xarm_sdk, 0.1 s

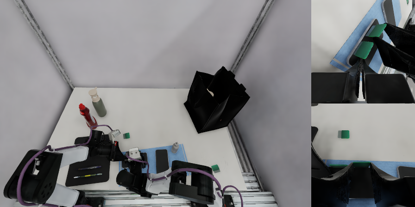R 232 62 53, 97 10 -20, 12 -99 10, 37. L 216 132 24, 14 -83 -54, -42 -54 73, 0. Camera -49 -19 842, 62 -3 -79, -2 -100 2
right.set_servo_cartesian([232.2, 62.0, 52.5, 154.6, -77.0, 31.7])
right.set_gripper_position(365)
left.set_servo_cartesian([215.9, 131.9, 24.5, 126.5, -25.6, -7.8])
left.set_gripper_position(0)

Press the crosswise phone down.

right.set_servo_cartesian([228.5, 46.4, 25.8, 152.7, -73.1, 34.9])
right.set_gripper_position(0)
left.set_servo_cartesian([210.0, 139.3, 12.1, 130.0, -23.4, -8.3])
